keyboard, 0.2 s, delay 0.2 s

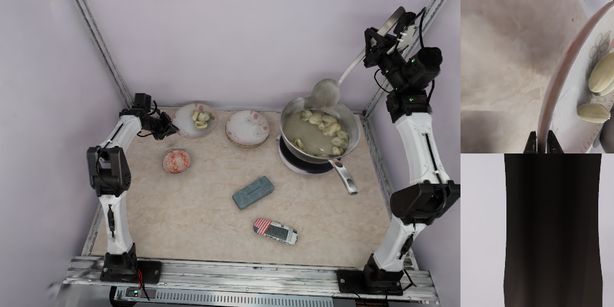R 394 434 689, -37 -26 89, 92 6 39, 9. L -245 863 684, 55 75 37, 63 -66 41, 6. Camera 965, -1 84 54, 100 1 0

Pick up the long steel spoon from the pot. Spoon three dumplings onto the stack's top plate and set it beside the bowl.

R> x9 L> f1 x6
